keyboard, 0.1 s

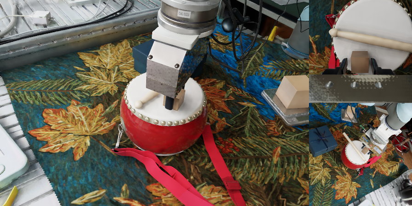R 59 310 363, 1 100 0, 46 0 89, 43. Camera 445, 4 67 74, 100 -6 0

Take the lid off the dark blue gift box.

> r5
